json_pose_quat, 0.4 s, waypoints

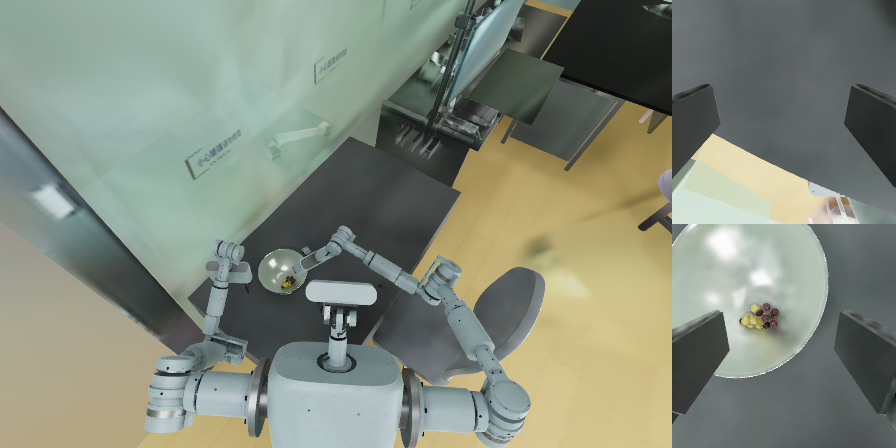R 541 152 157, 23 40 -89, 64 -75 -16, 74. L 443 415 110, -4 0 -100, 1 -100 0, 88. Camera -125 16 1444, 56 1 -83, 6 -100 3
{"right": {"position": [0.541, 0.152, 0.157], "rotation": [0.152, -0.917, -0.321, -0.181], "gripper": 0.074}, "left": {"position": [0.443, 0.415, 0.110], "rotation": [0.001, 1.000, 0.006, -0.019], "gripper": 0.088}}

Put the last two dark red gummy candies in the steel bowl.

{"right": {"position": [0.542, 0.004, 0.116], "rotation": [0.073, -0.946, -0.302, -0.089], "gripper": 0.077}, "left": {"gripper": 0.087}}
